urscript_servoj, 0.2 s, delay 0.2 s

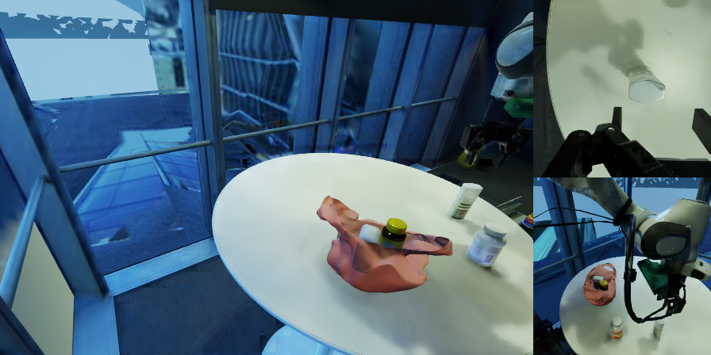R joints -19 16 -11 -118 3 131 6, 506 -290 186, 0 0 -100, 61 79 0, 68. Camera 273 532 458, 75 -47 -47, -52 -86 3
servoj([-0.3376, 0.2706, -0.1881, -2.0570, 0.0552, 2.2820, 0.1072])
rq_move(57)

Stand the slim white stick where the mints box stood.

halt
